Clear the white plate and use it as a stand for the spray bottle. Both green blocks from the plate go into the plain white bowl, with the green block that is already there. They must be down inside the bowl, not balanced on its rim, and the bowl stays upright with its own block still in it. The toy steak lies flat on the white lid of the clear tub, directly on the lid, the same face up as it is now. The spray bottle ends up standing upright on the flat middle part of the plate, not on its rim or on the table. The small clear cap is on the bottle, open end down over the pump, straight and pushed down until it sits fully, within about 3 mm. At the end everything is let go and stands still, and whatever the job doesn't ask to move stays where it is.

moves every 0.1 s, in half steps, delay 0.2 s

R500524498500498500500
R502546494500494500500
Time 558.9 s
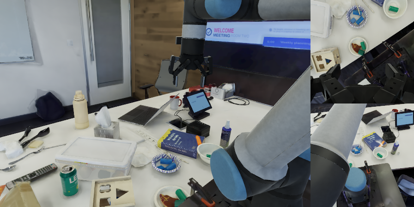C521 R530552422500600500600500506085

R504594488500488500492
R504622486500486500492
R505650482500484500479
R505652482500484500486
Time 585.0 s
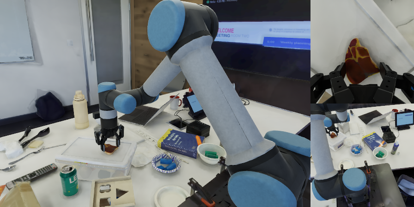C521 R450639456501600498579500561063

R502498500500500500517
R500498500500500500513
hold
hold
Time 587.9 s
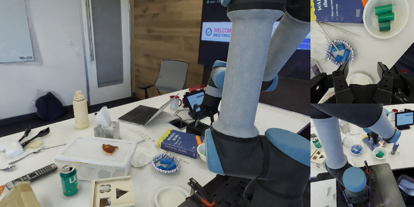C521 R566612468479598496587516453054

R628502558490542506495
R624506564488542506492
R622508566488542506500
R618514570486540508500
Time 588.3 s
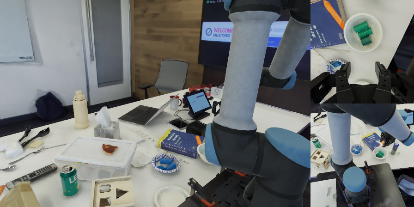C521 R589612478474597495571515431046

R617518574486542506500
R611528580486542506500
R609534582486542506500
R599548585484540507500
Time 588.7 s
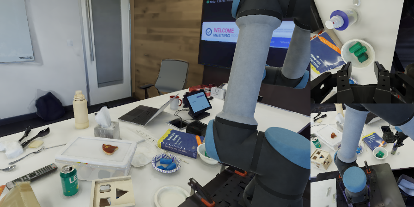C521 R610615492469595495550511414044

R593556587484540507500
R573578588484538507500
R561594586486536506500
R526618567488526504500
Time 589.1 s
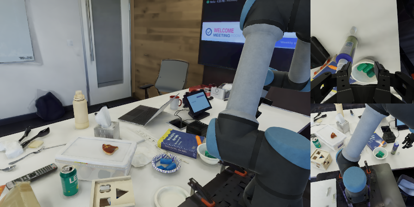C521 R624624506465593494530505405044

R506628550492520502500
R485608523496510502500
R480580511498506502500
R484538501
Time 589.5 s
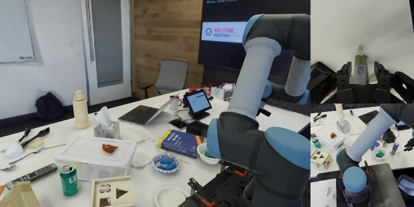C521 R627647516462592494517500401044

R492520500
R498504500
R498504500
hold
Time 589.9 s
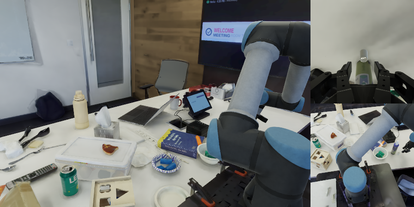C521 R625650516461592494516500401044

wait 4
R490520496
R482540491
R474560489
R472566491
R476556495
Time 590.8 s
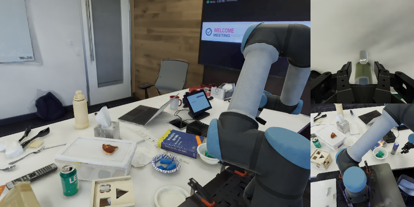C521 R623656515461592494516500401044

R482542495
R490520496
R494510496
R498500498498500500460
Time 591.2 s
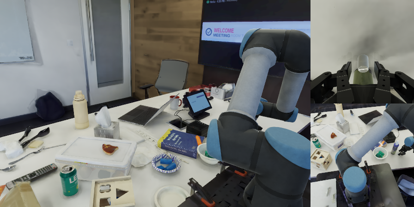C521 R620664514461592494516500401044

R500500498500500500460
R500500500500500500460
R500500500500500500472
R502496498500500500479
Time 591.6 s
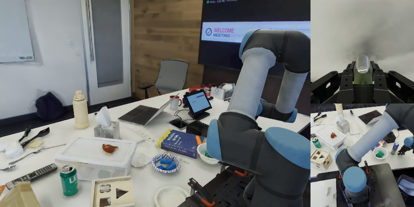C521 R619664514461592494516500401021

R502496500500500500479
R502496500500500500479
R504496502
R504496500
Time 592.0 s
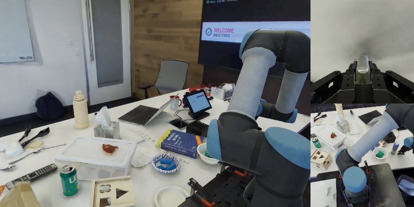C521 R619664514461592494516500401021

R502496500
R502496502
R504498502
R502498502
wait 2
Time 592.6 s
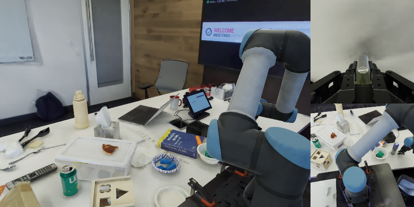C521 R619664514461592494516500401021

hold
R510476502
R518454503
R530408505
R534378507
R526350507
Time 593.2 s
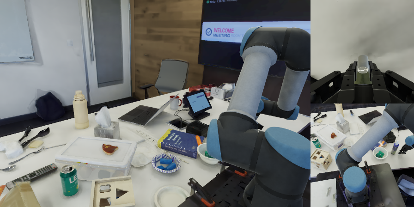C521 R622657514461592493516500401021

R514344506
R488344502
R472344499
R442360496
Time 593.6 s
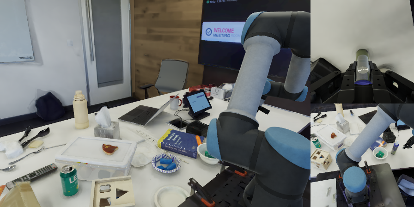C521 R625629515461592493516500401021

R424372495
R418426493
R424468493
R450522494
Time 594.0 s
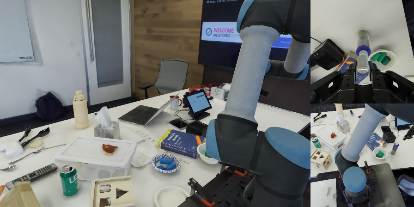C521 R611606514461592494516500401021

R468540497
R488536498
R492518500
R498504500
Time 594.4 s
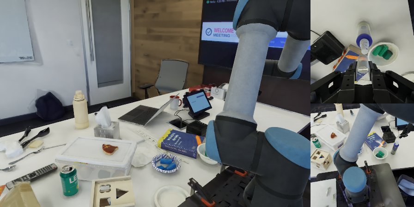C521 R606611513462592494516500401021

R498504500
R496504500
R496504500
R498504500
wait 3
R502506494
R504510488
R504522490
R504530496
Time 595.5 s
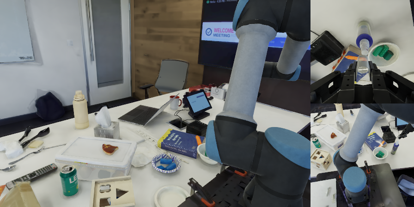C521 R606613512461592493516500401021

R502538500
R502540500
R502538500
R502534498
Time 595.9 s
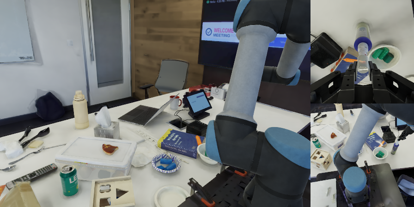C521 R606619512461592494516500401021

R502528498
R502522498
R502512500
R502506498
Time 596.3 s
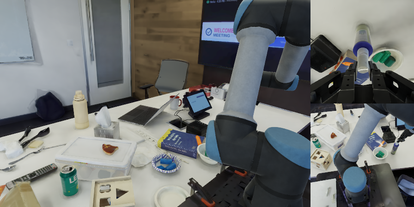C521 R606623512461592494516500401021

hold
hold
R502500498500500500523
R502498498500500500523
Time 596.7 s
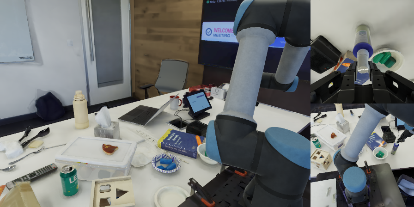C521 R606624512461592494516500401021

R502504498502500488523
R502512500503500476516
R500518500505500464500
R500520500507500460500
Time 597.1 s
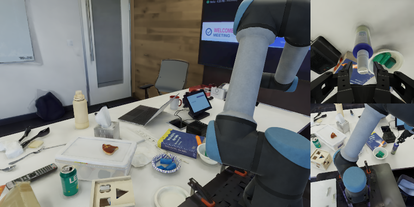C521 R606626512470595495516500401044

R498520498507500458500
R498520500507500458500
R498520500505500470500
R500522500503500482500
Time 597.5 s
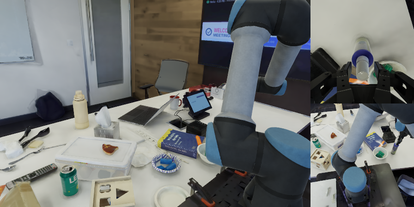C521 R606630512492600498516499401044

R500514500502500494500
R500506500
R498498500500500498460
R500498498500500500460
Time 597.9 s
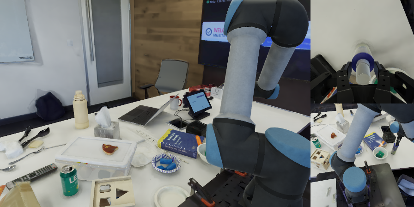C521 R606632512500600500516500401044

R500498500500500500460
R500498500500500500472
R500498500500500500475
R500498500500500500475
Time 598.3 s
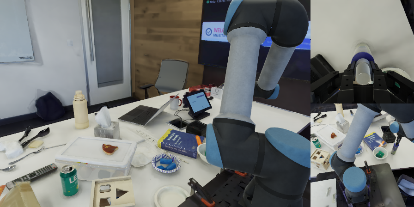C521 R606632512500600499516499401025

R500498500500500500475
hold
hold
hold
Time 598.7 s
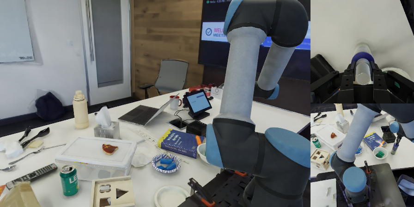C521 R606632512500600499516499401025

hold
R500474500
R500448500
R483408481502496500490
R467386461502492500490
R439388428500484500490
R423408411500480500490
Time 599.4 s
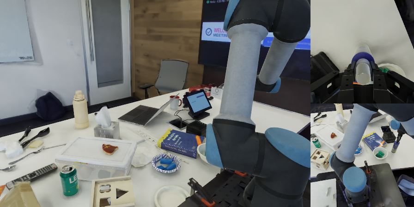C521 R602616507500600500519500402025

R408436391500476500490
R404452385500474500490
R402470381500474500490
R400478381500474500490
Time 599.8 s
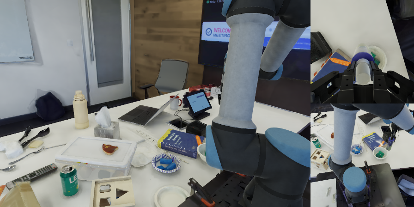C521 R586604488500600500533500406025

R400488379500474500490
R400492379500472500490
R400502379500472500490
R400506379500474500490
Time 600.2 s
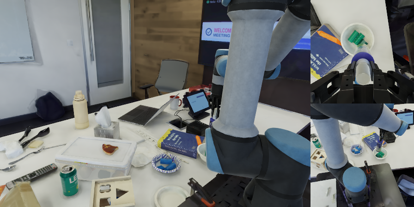C521 R568601466500600500549500413025

R400514379500474500490
R402516379500474500490
R402524379500474500490
R402528379500474500490
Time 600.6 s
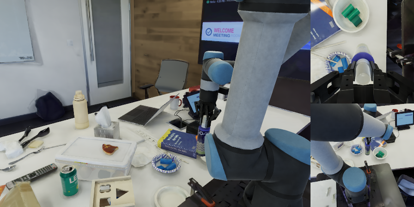C521 R550603445500600500562500422025

R402536381500474500490
R404540383500474500490
R410554391500476500490
R416564397500478500490
